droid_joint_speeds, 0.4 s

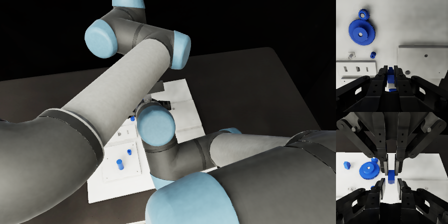R joints -167 -61 118 -192 -93 3, 623 16 102, 70 10 -70, 14 -99 0, 23. L joints -207 -49 67 -95 -99 -34, 663 21 109, -26 -4 -97, 14 -99 0, 11. Camera 144 -13 756, 57 -4 -82, -9 -100 -1

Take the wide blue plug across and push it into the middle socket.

[-0.01, -0.21, 0.14, 0.07, 0.00, -0.01, 0.26, 0.00, 0.00, 0.00, 0.00, 0.00, 0.00, 1.00]
